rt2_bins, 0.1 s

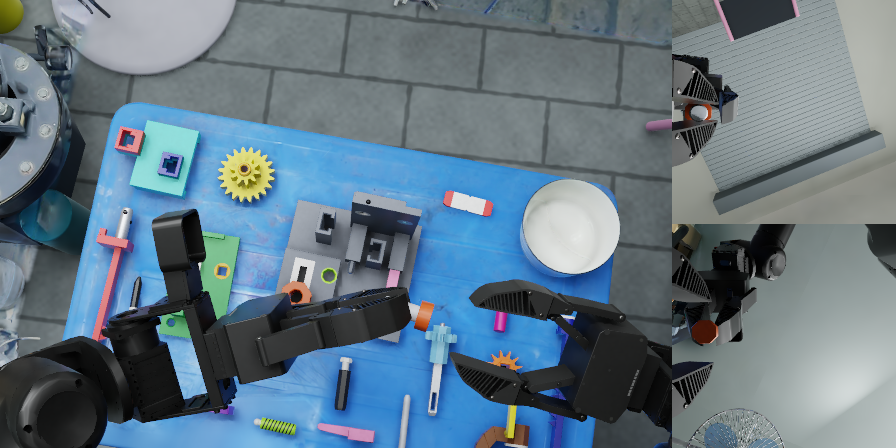R 242 -111 327, 20 96 20, 87 -27 42, 50. L 260 -48 323, 19 -95 25, -39 16 91, 14. Camera 172 0 1089, 21 0 -98, 1 -100 0

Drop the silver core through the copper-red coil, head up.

0 129 132 129 128 128 128 121 128 128 128 128 128 128 255
